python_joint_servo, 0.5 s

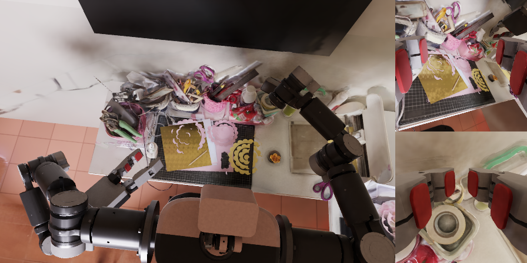R joints -12 105 -158 38 -155 85 75, 637 -267 191, 56 -29 -77, -47 -88 -1, 25. L joints -123 -47 77 115 -86 109 -154, 258 252 230, 79 -56 -24, -36 -75 55, 106. Camera 6 58 1296, 33 2 -94, 11 -99 1
right.servo_j([-0.209, 1.826, -2.760, 0.659, -2.702, 1.487, 1.306])
right.gripper.move(0.025)
left.servo_j([-2.154, -0.826, 1.342, 2.011, -1.508, 1.909, -2.689])
left.gripper.move(0.106)

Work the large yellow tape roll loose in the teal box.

right.gripper.move(0.031)
left.servo_j([-2.158, -0.824, 1.344, 2.008, -1.509, 1.912, -2.692])
